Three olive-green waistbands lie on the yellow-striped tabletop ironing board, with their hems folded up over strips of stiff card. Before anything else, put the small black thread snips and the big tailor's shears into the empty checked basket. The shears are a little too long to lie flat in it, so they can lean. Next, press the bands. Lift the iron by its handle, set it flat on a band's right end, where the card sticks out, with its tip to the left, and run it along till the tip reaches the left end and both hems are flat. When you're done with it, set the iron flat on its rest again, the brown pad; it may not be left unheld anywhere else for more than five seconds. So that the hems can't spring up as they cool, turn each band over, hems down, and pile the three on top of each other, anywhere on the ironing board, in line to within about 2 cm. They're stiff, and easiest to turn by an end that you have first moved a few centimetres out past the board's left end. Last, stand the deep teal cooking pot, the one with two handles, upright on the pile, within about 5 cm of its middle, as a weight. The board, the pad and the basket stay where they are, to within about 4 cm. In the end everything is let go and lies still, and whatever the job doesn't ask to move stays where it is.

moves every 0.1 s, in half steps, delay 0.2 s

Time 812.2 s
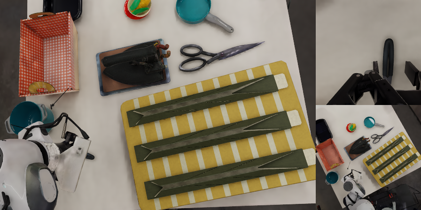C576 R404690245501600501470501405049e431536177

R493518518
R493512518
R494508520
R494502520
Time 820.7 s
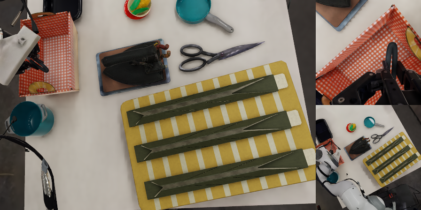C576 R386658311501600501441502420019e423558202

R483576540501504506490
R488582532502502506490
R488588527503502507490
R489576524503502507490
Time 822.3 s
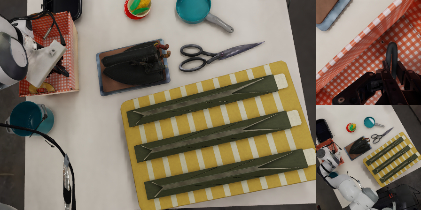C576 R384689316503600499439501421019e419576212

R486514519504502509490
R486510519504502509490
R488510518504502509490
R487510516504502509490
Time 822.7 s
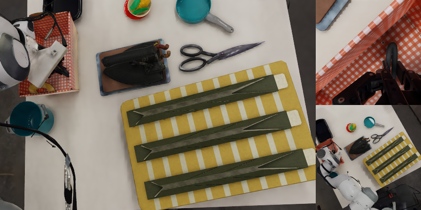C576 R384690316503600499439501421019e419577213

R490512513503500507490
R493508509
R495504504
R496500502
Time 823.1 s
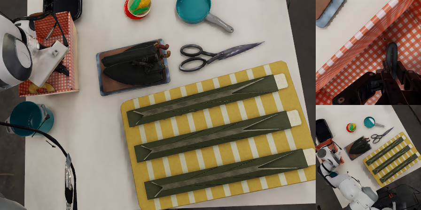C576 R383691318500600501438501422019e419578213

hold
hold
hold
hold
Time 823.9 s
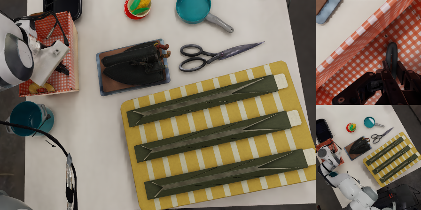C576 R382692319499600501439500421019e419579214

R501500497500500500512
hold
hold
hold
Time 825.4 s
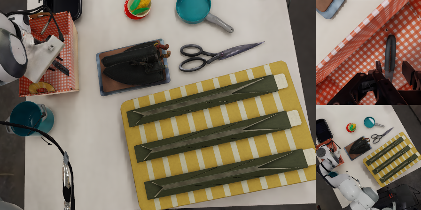C576 R382683321498600503439501421040e420575212

R584384479494490496500
R600424479494488496500
R604452479494486496500
R580474478494488496500
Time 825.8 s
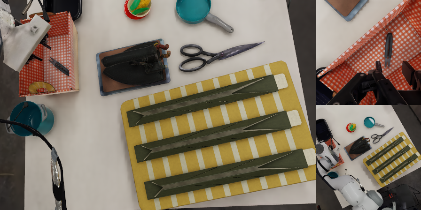C576 R388661321498600503441501419040e424565208

R578480479496488495500
R578480479497486497500
R590478481497486497500
R576478484497488497500
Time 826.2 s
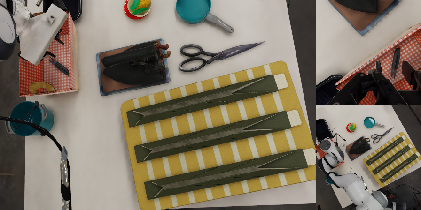C576 R401657321498600502447501415040e429560206

R579480486497488497505
R581482487498486496505
R589484485498486496500
R575486487499488498500
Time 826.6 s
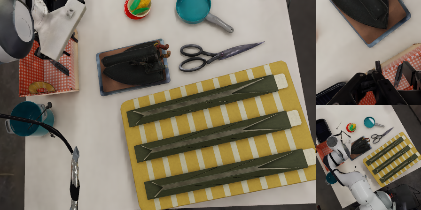C576 R413655320498600502452501412044e434557205

R580488489499488498500
R581490491499486498500
R588490492499486498500
R574490494499488498500
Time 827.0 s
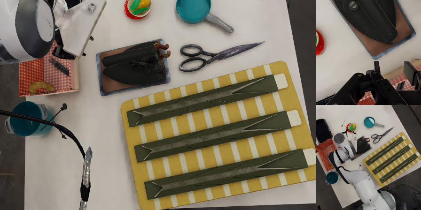C576 R426654320499600501458500409045e438555204

R576490495499488498500
R578492494499486498500
R586492493499486498500
R571492493499488498500
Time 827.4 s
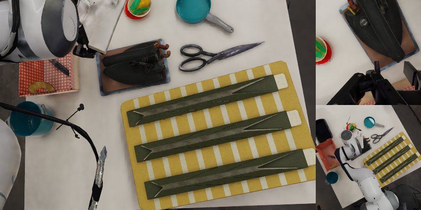C576 R438654320499600501464500407045e442555204

R576492493499488498500
R578492494499486498500
R587492495500486500500
R575492496500488500500
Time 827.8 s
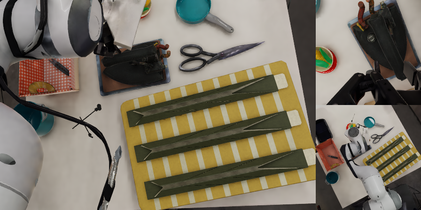C576 R450654320499600501471500404045e447555204

R577494497500488500505
R576498500500488500505
R583502501500486500500
R567502504500488500500
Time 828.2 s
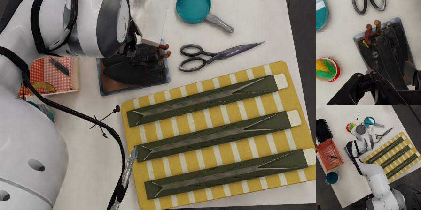C576 R463654319499600501477501403049e451555204

R570510507500488500500
R575520511500488500500
R583526514500486500500
R570524520500490500500
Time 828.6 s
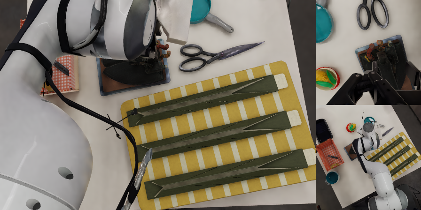C576 R474654318499600501483501401050e455555203

R571530524502490499500
R572536525502488499500
R578542525502488499500
R567536523502490499500
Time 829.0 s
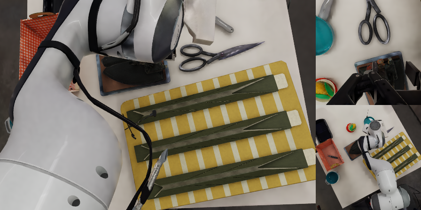C576 R486658317499600500489500401050e459557205

R568542525502490499500
R566548526502490499500
R568554527502488499500
R559548527502490499500
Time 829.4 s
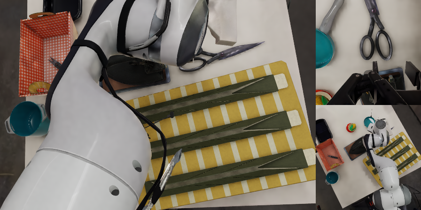C576 R496664317499600500495500400050e463562207

R553548527502492499505
R544542527502494499505
R537538525
R533532525502496499500
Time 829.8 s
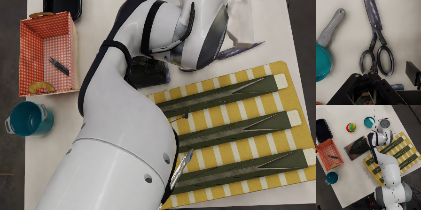C576 R504672317499600500500500400054e467567209

R530528524502496499500
R526522524
R523518523502496499500
R520516522
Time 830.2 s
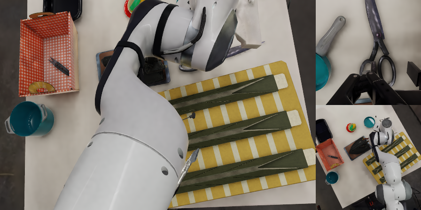C576 R508677318499600500502500400056e469571211

R520516520
R521518519
R519514518
R514510518
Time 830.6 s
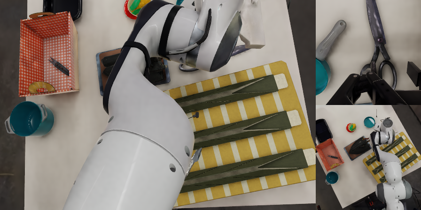C576 R510679318499600500503500400056e471573212

R511506519
R508504518
R506502519
R507502517
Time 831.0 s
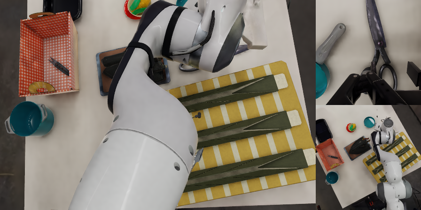C576 R512680318499600500503501400056e471574212

R506502515
R506502508
R503502503
hold
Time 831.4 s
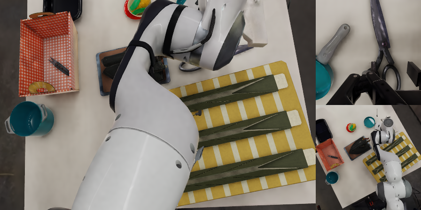C576 R512680320499600502503502400056e472576213

R500498496
R499496494
R499496494
R498498496
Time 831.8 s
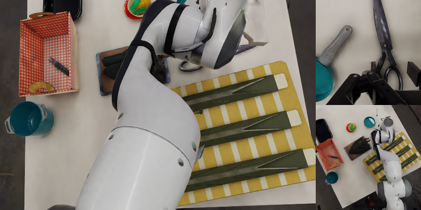C576 R513681321499600502503502400056e472577213

R498498496
hold
hold
hold
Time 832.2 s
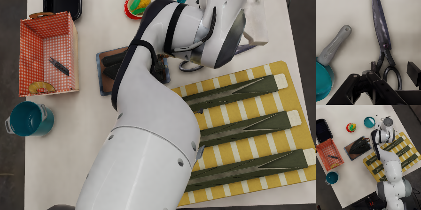C576 R513681320499600501504501400056e472578213

hold
R499522498498500501500
R501542497
R502556499497500499500
R503560503
R504554509
R506544515
R505536517
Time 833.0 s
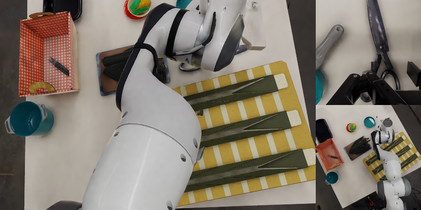C576 R512687318499600498504498400056e472580214

R505530517
R505528517
R505528517
R505528517
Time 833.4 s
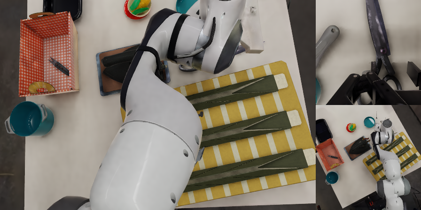C576 R512691318499600497504497400056e473583215

R505524517
R505518517
R507512517
R507510517
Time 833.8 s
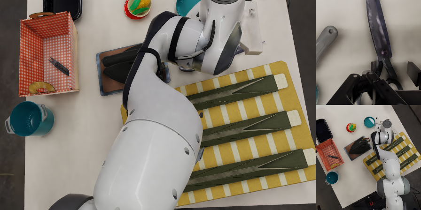C576 R512694318499600497504497400055e473584216

R506508515
R505508511
R503508507
R502504504
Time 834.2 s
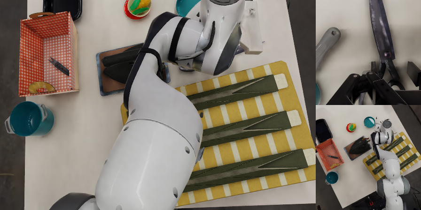C576 R513695319499600499504499400055e473585216

hold
hold
hold
hold
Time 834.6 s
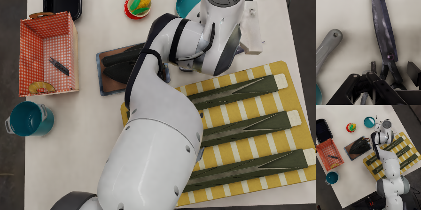C576 R513696320500600500504500400055e473586216

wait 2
R499500498498498501460
R499500498498498501460
R499500498498500501460
R497500499498500501460
R498502496498500501467
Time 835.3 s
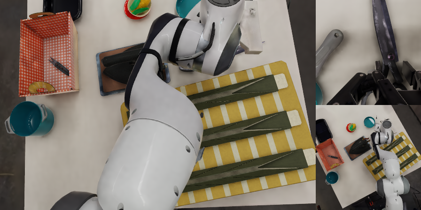C576 R513695321500600500504500400038e473586216

R498502496498500501467
R498502496498500501467
R498502496
R498502496
R498502496
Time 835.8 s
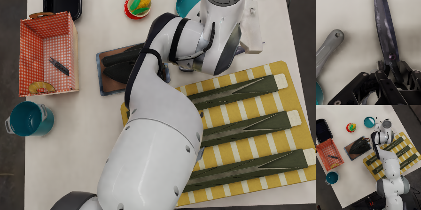C576 R513695321500600500504500400034e473586216

R498502496
R498464496
R498426496
R498378501
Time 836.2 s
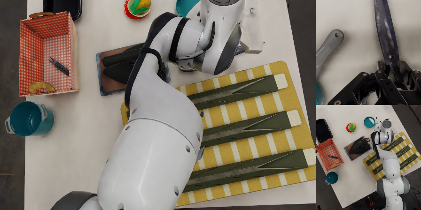C576 R513695320500600500504500400034e473586216

R499336503
R501356502
R499348498
R498348496
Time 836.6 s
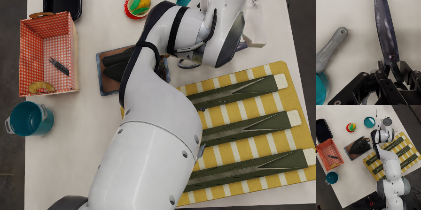C576 R513684321499600498504498400034e473582215

R485338496501504497490
R472328497501508497490
R444360496500516496490
R420398496499522494490
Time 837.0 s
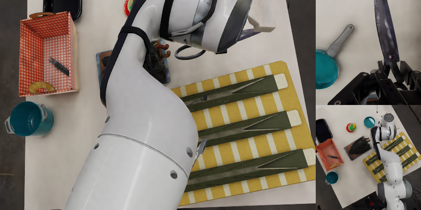C576 R513664321499600498503498400034e471574212

R406434495499524492490
R424462491499520494490
R426476484499522492490
R428478479499524492490
